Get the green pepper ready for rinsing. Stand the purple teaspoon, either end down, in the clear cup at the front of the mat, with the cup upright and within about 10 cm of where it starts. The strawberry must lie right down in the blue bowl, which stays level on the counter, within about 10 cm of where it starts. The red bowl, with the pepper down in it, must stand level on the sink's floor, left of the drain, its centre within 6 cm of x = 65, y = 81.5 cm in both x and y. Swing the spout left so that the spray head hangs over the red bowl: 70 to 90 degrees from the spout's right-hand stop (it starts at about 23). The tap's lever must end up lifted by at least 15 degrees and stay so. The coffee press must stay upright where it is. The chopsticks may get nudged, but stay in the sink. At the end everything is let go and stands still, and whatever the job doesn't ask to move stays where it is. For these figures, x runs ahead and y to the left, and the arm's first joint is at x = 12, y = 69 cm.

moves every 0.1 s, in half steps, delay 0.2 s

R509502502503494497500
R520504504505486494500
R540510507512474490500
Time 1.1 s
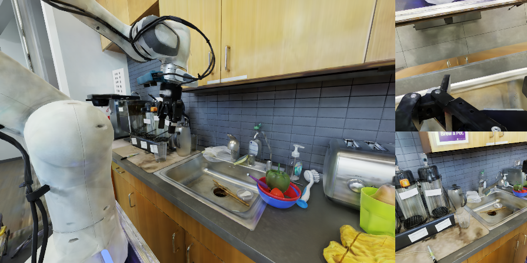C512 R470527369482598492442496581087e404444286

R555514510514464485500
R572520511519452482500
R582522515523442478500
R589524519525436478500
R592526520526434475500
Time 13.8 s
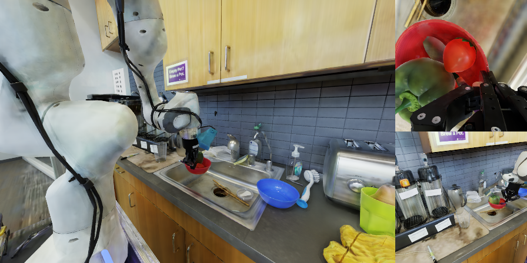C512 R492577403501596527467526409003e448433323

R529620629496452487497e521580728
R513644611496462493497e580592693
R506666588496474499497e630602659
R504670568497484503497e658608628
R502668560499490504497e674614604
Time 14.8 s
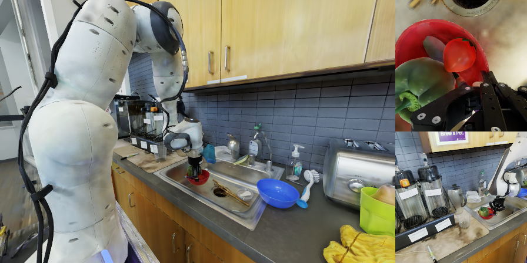C512 R496607421503597524493524403003e465450360

R501528525505504503497
R499518523
R498512521
R499512519
R501514516
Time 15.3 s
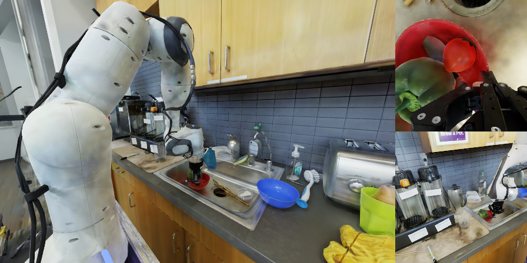C512 R497611422503597524493525403003e472455363

R502514514
R502514508
R501510504
R499504502
hold
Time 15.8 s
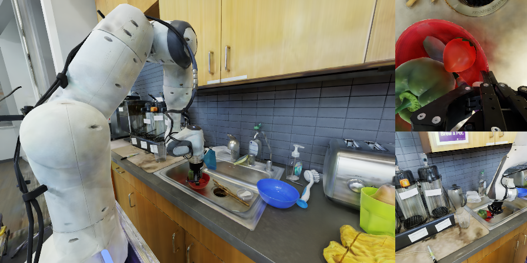C512 R497613424502597526491526404003e474456363

hold
hold
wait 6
R497498497498498501522
R499498496498498501522
R499498496498498501520
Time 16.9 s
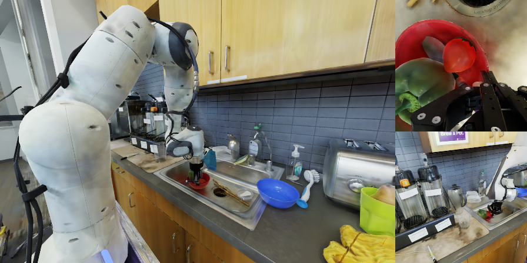C512 R497613425502596526491526404004e474457363

R501496496498500501510
R503480491
R502462487e482466470
R502450487501504502500e476456461
R499444484499510504500
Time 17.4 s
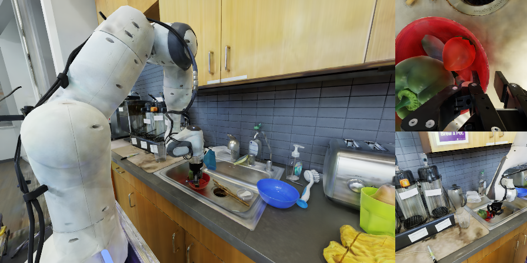C512 R497612425502597526493526404025e473456363

R501450483497522511500
R506460492496530514500
R511472503494544521500
R513482515492554523500
R518488526492562528500e486498508
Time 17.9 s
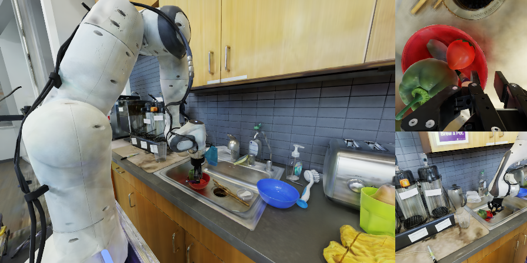C512 R498606423500597524480523405025e468451360

R523492535492568530500e497506511
R528496536493570531500
R533500532492570530500
R530504531492562528500
R526508530493556525500
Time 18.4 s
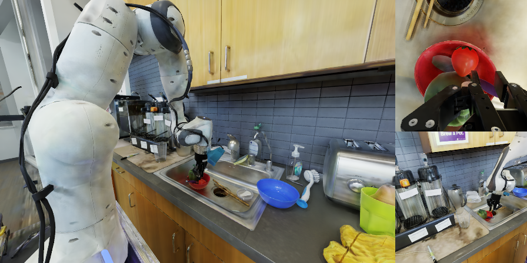C512 R502603427491597521442512420025e465450360

R519514528494544521500
R515516523495536516500
R512516517497524509500
R508516514498516507500
R505514511499510504500
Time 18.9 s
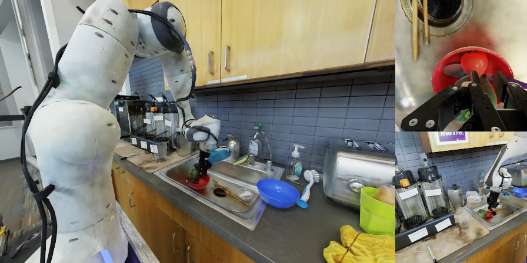C512 R505602430485597521423502436025e466451361

R503514511499508502500
R505512509499506502500
R505512509499506502500
R504512507
R504510505
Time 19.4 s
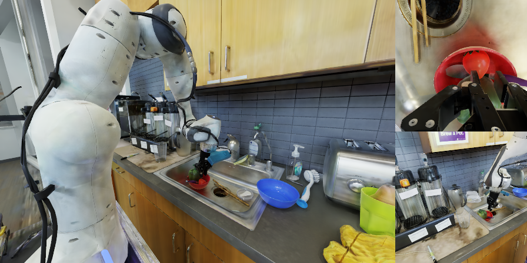C512 R505603431485597521421501439025e467451362

R503506503
hold
hold
R498496501
R498496499
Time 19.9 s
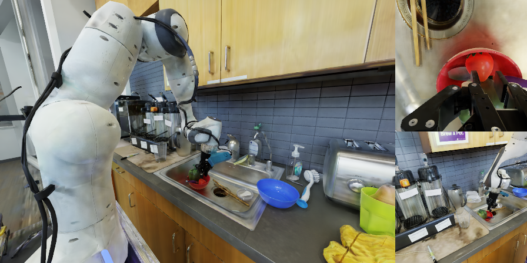C512 R506604432484597521420500440025e468453363

R498496499
R499496498
R499496498
R499496498
R499496498
R499496498
R496514501500502500529
R494532506500504500529
R490550509500504500526
R490564514499504498516
R495568518501502498507
